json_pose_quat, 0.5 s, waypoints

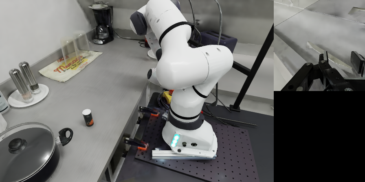R 522 -11 -74, 39 -73 -55, 25 66 -70, 45. Camera -485 25 682, 74 25 -62, 32 -95 0
{"arm": {"position": [0.522, -0.011, -0.074], "rotation": [0.237, 0.031, 0.881, -0.408], "gripper": 0.045}}

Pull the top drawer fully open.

{"arm": {"position": [0.533, -0.011, -0.073], "rotation": [0.266, 0.019, 0.871, -0.413], "gripper": 0.046}}
